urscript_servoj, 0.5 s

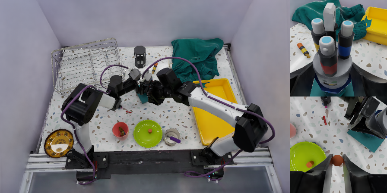R joints 44 84 63 -24 -13 -13, 258 -7 163, 33 65 -68, 89 -46 -1, 19. L joints -27 111 44 65 32 2, 389 0 125, 51 -86 -3, -86 -51 0, 60. Camera -178 23 961, 49 -1 -87, -3 -100 0
servoj([0.7665, 1.4581, 1.1055, -0.4199, -0.2311, -0.2220]) # right
rq_move(200) # right
servoj([-0.4797, 1.9460, 0.7729, 1.1371, 0.5609, 0.0307]) # left
rq_move(77) # left

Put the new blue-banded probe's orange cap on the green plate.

servoj([0.9890, 1.5024, 1.0033, -0.4052, -0.1096, -0.1636]) # right
rq_move(255) # right
rq_move(198) # left
